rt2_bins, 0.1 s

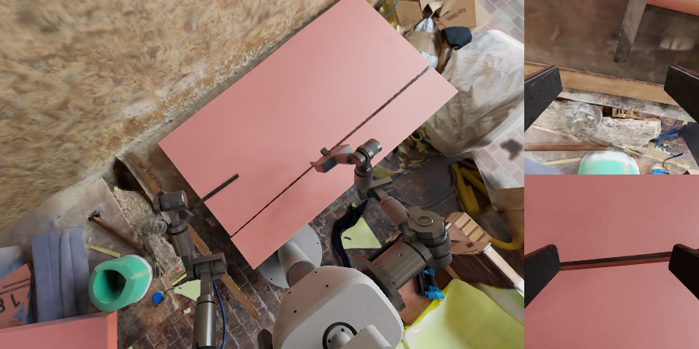R 408 -423 150, 30 2 -95, -1 -100 -3, 94. L 603 281 165, 1 10 -100, -97 -25 -3, 89. Camera 378 -34 1252, 12 -9 -99, -59 -81 0

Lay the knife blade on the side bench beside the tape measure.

0 128 128 128 128 128 128 0 127 112 126 136 131 118 12
